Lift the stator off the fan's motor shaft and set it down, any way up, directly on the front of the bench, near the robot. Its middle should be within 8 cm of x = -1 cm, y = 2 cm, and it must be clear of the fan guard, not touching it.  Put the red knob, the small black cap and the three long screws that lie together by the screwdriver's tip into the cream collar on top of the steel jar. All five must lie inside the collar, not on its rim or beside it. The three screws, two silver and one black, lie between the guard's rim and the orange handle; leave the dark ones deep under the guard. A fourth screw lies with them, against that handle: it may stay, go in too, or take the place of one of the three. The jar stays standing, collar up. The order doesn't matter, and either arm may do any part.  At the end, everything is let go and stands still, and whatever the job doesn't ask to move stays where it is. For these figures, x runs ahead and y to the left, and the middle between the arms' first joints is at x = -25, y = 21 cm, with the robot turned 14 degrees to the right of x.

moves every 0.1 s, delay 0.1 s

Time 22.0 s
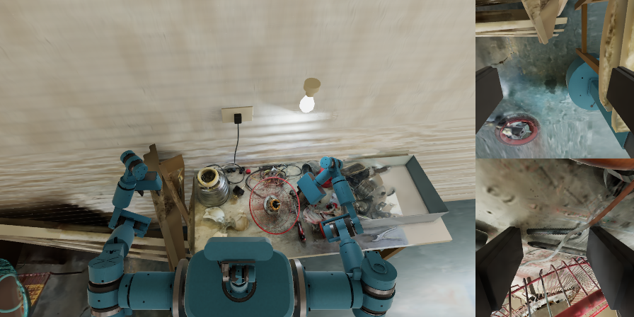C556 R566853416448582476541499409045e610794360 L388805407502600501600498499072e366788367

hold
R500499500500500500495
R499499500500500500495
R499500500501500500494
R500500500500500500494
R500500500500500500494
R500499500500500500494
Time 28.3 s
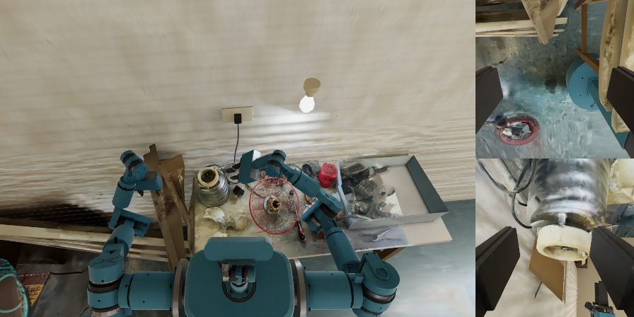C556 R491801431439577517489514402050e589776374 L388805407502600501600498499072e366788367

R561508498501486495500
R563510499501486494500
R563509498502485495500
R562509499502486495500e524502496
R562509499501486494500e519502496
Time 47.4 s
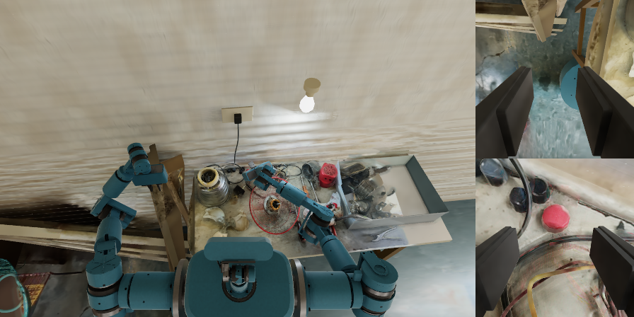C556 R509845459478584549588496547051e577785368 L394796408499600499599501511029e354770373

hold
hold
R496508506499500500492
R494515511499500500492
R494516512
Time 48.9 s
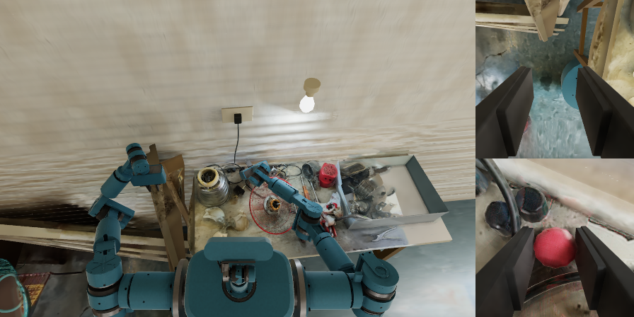C556 R505853466478585548588496547028e566778369 L394796408499600500599501511029e353769372

hold
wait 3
R502491496500500500506
R504483492
R505474489
R505467486
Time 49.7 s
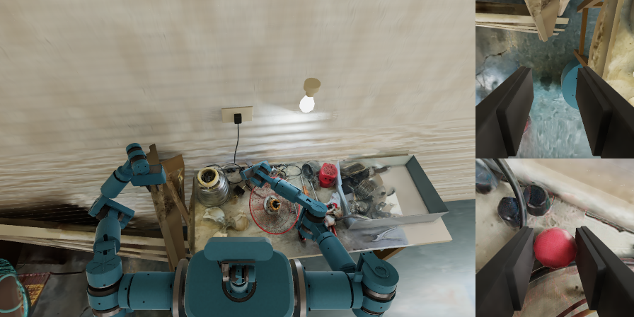C556 R506847462478585547588497548028e573779370 L394796408499600500599501511029e353769372

R499464484501498503500
R492463482501495505500
R486458480500493507500
R479451475500492509500
R476449474501492510500
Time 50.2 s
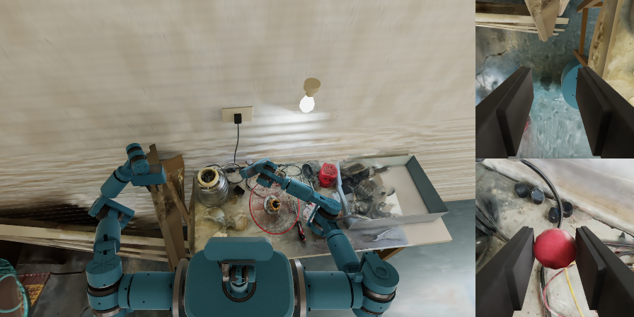C556 R499822450463581545582506557028e584777373 L394796408499600500599501511029e353769372

R475449474501491510500
R469454476500493508500
R461458478501494507500e480497501
R451469482501495505500e464497499
R444478485500497503500
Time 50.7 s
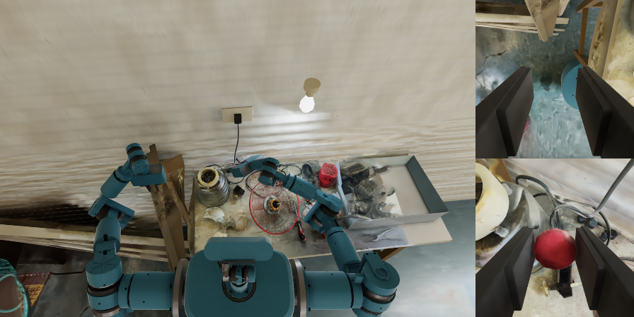C556 R478801438447575540573516566028e578773374 L394796408499600500599501511029e353769372

R446486489
R450492492
R460500494
R472506498
R479513500
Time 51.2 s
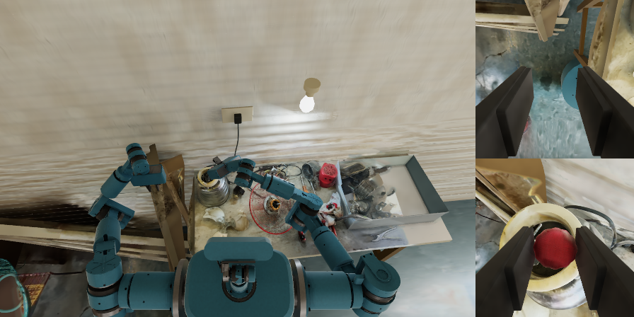C556 R458800436447575540573517566028e561768373 L394796408499600500599501511029e353769372

R483519502
R488518502
R491516502
R495509501
R499502500
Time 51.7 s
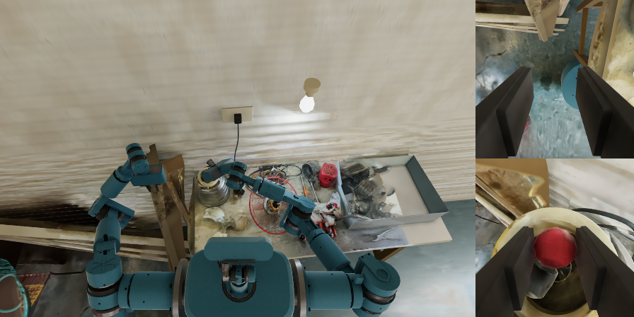C556 R452808437447575540573517566028e555769370 L394796408499600500599501511029e353769372

hold
hold
R500499500500500500514
R500498500500500500508
R504491499
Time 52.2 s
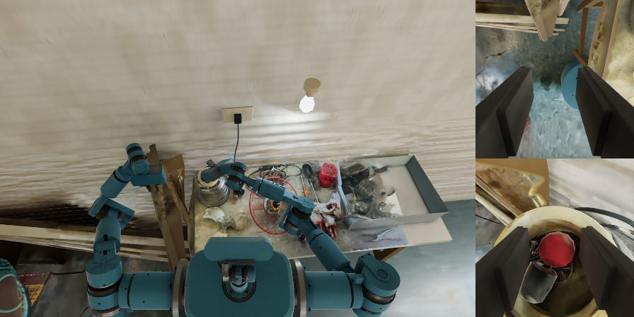C556 R452807437447575540573516567037e557769371 L394796408499600500599501511029e353769372

R509484497
R522478491498503501500
R535476487496507502500
R546487481492512503536
R553499476490515504536
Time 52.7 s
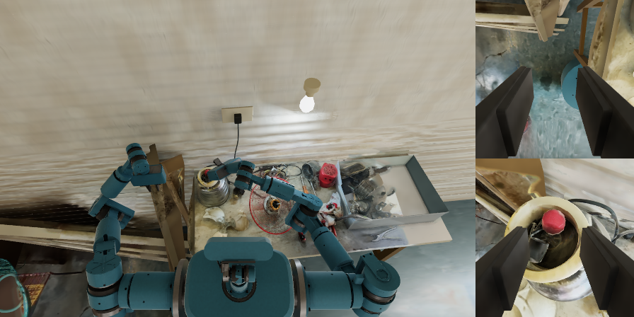C556 R466798431450577540579523557048e567772372 L394796408499600500599501511029e353769372

R555503474489516503523
R556505475488517503508
R555504474489517504500
R555504474489517504500e524529485
R555504474489516503500e521528483
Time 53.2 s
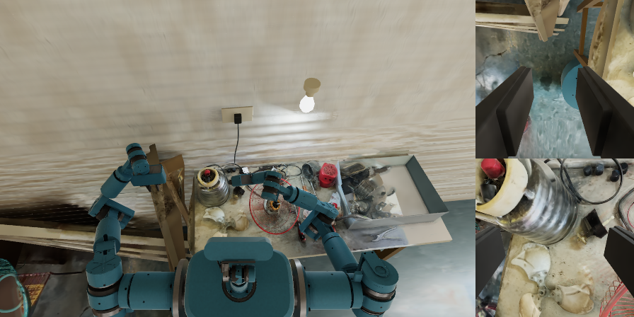C556 R496800416457582538590537521072e584785368 L394796408499600500599501511029e353769372

R555505474489516503500
R555507475490516504500
R556509475489516503500
R554516478491513502500
R552524482494510502500e529529469
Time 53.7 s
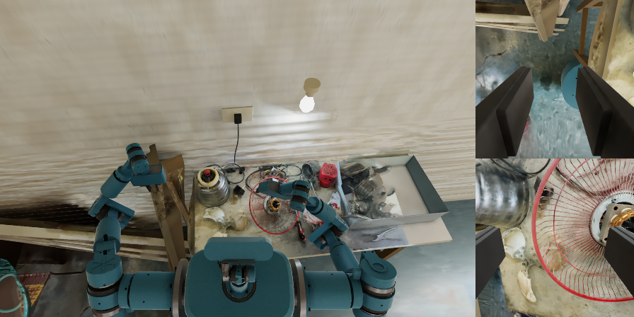C556 R526805403463586534589543487072e597798358 L394796408499600500599501511029e353769372

R545533488497506501500e530531463
R536540493
R519540501
R503538507
R496529506
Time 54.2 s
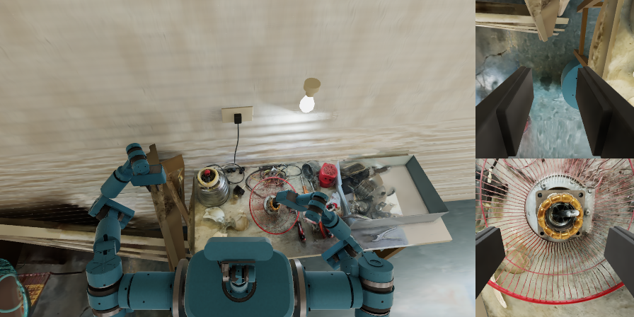C556 R540824401463586534587545481072e609810343 L394796408499600500599501511029e353769372

R495519504
R497509502e493505495
R499502500e494503497
hold
hold
